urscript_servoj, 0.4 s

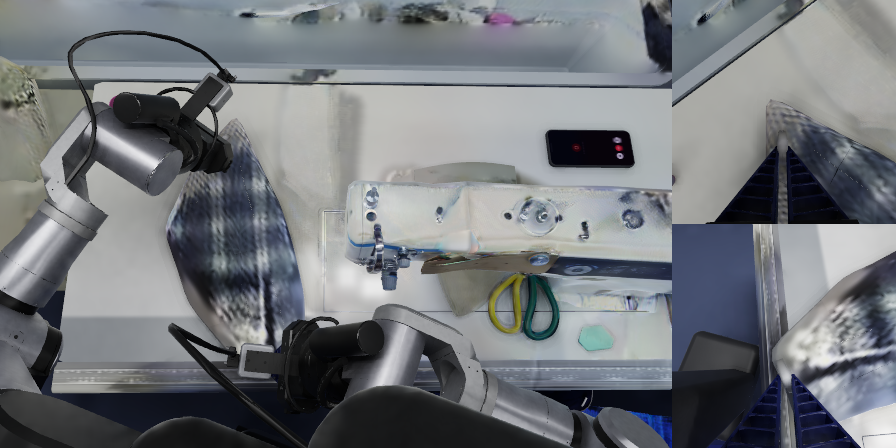R joints -44 -20 68 -110 -49 69 -110, 151 135 69, -18 55 -81, 96 29 -1, 12. L joints -16 45 -5 -94 42 64 93, 462 350 74, 54 -9 -84, -27 -96 -6, 9. Camera 134 54 927, 29 7 -95, 34 -94 3
servoj([-0.7715, -0.3573, 1.1953, -1.9261, -0.8556, 1.1975, -1.9258]) # right
rq_move(225) # right
servoj([-0.2763, 0.7796, -0.0863, -1.6454, 0.7366, 1.1140, 1.6302]) # left
rq_move(232) # left

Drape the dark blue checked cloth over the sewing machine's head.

servoj([-0.9059, -0.3595, 1.0281, -2.1202, -1.0314, 1.3790, -1.7826]) # right
rq_move(255) # right
servoj([-0.2033, 0.8647, -0.0058, -2.0410, 0.6196, 1.2873, 1.4677]) # left
rq_move(255) # left
